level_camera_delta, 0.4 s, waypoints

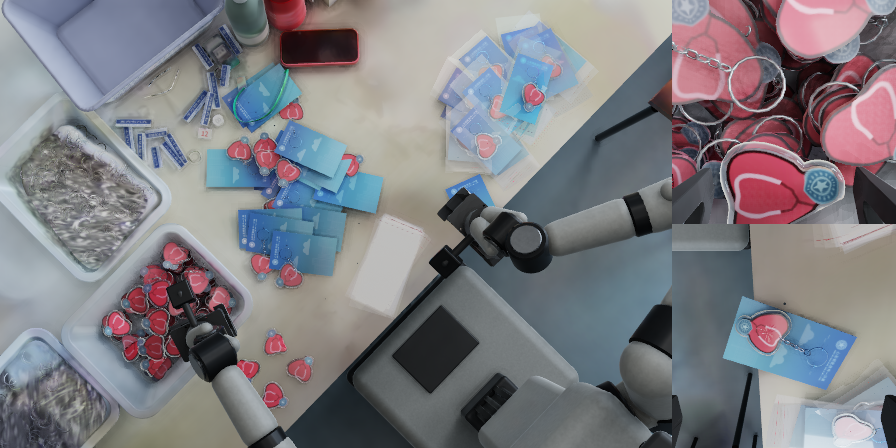R 256 1357 93, 1 100 0, -71 0 70, 89. L -248 1451 -83, -11 97 23, 91 0 42, 64. Camera 1536, 0 100 7, 100 0 0

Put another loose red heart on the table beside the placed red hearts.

R500500500500500500501 L501502499500500499477
